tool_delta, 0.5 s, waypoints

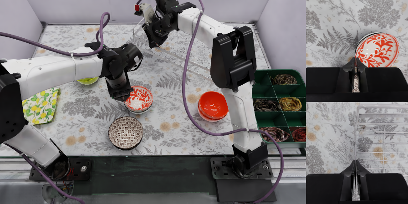R -11 600 630, -57 74 36, 54 0 84, 2. L -113 615 375, -6 95 32, 96 -4 28, 3. Camera 706, 0 87 50, 100 0 0

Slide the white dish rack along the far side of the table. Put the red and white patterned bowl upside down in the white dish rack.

R528458522501502500498 L500500500500500500497
